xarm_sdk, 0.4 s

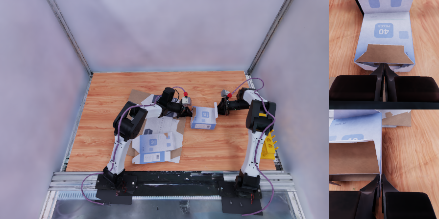R 434 -213 27, 1 96 -28, 99 -5 -13, 2. L 389 -74 55, -2 -96 -29, -100 2 0, 0. Camera -146 34 953, 53 5 -85, 6 -100 -2
right.set_servo_cartesian([433.8, -212.9, 26.9, -155.4, -71.8, 63.4])
right.set_gripper_position(24)
left.set_servo_cartesian([388.5, -73.9, 55.0, 180.0, -73.2, -91.0])
left.set_gripper_position(0)

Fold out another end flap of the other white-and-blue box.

right.set_servo_cartesian([433.8, -212.9, 26.9, -155.4, -71.8, 63.5])
right.set_gripper_position(0)
left.set_servo_cartesian([385.2, -72.9, 51.2, 178.0, -72.7, -89.0])
